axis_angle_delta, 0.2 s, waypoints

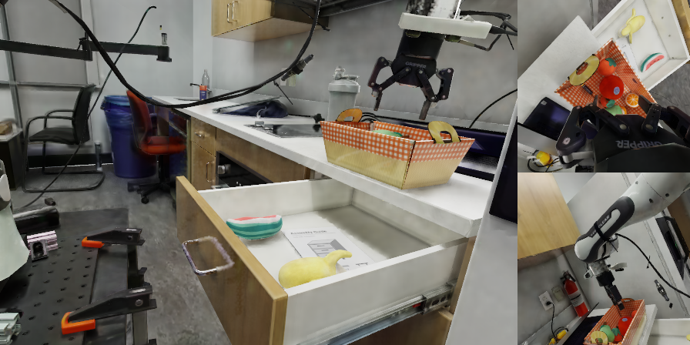R 728 13 131, -9 7 -99, -81 57 12, 89. Camera 214 -472 177, 38 88 -28, 92 -38 6

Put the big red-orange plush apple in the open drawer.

position: -0.1 0.2 -2.9; rotation: 0.05 -0.31 -0.95 1.6
